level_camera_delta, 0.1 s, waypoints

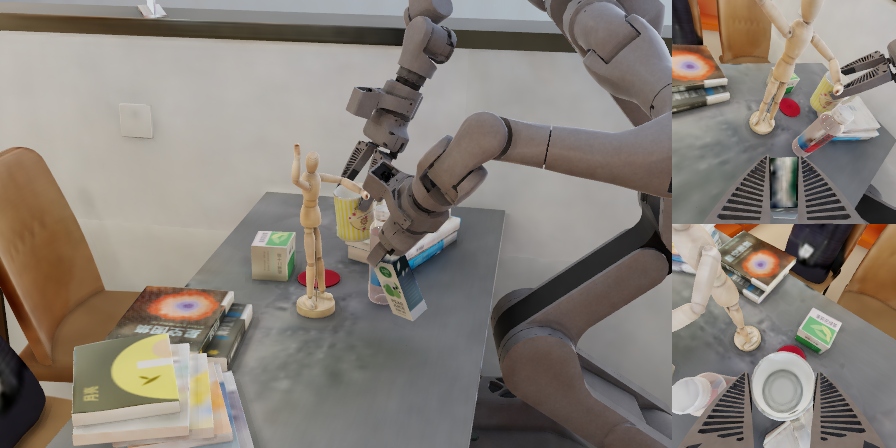R 34 663 1774, -43 89 -16, -43 -4 90, 87. L 79 674 1516, -25 69 68, 67 -38 63, 34. Camera 845, 0 38 93, 100 0 0

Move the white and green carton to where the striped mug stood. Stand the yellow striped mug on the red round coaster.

R482509500495506503494 L542504505501503499493
